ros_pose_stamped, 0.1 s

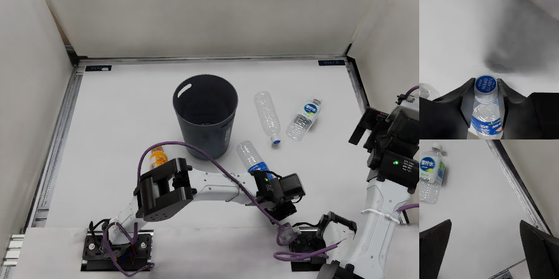R 215 -416 257, 75 -39 -54, -46 -89 0, 86. L 140 -172 34, 14 -37 -92, -37 84 -39, 29. Camera -198 19 960, 51 1 -86, -1 -100 -2
right_pose: {position: {x: 0.2151, y: -0.4160, z: 0.2571}, orientation: {x: 0.852, y: -0.209, z: 0.466, w: 0.112}}
right_gripper: {position: 0.0862}
left_pose: {position: {x: 0.1396, y: -0.1718, z: 0.0339}, orientation: {x: -0.199, y: 0.959, z: -0.200, w: 0.029}}
left_gripper: {position: 0.0294}

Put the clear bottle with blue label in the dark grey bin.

right_pose: {position: {x: 0.2152, y: -0.4160, z: 0.2572}, orientation: {x: 0.852, y: -0.209, z: 0.467, w: 0.112}}
left_pose: {position: {x: 0.1386, y: -0.1713, z: 0.0503}, orientation: {x: -0.176, y: 0.965, z: -0.189, w: 0.035}}
left_gripper: {position: 0.0000}
